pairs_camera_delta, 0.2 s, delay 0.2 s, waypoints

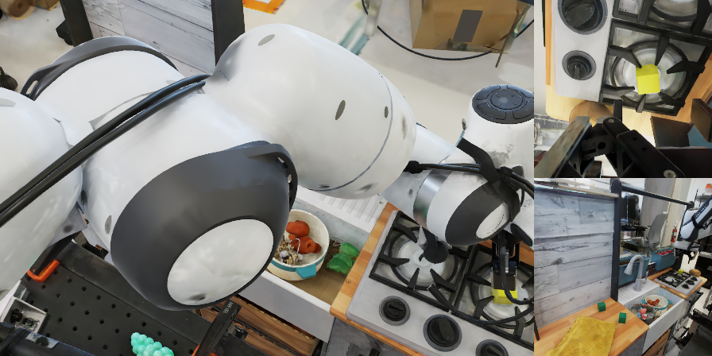R 351 127 899, 29 60 75, 25 -80 55, 66. Camera 949, 0 -55 -83

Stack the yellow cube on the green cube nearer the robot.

position x=+6 y=+14 z=+7 rotation rx=+6.5 ry=-7.5 rz=-7.9 grip=-1
